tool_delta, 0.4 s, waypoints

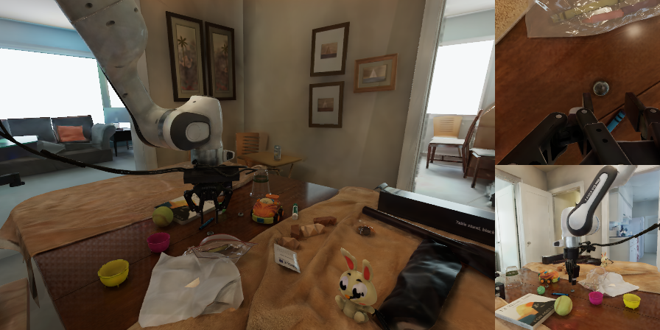R -113 333 653, -1 100 1, -98 -1 -19, 39. Camera 385, 0 25 97, 100 0 0

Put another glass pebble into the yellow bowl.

R499501534501500500499
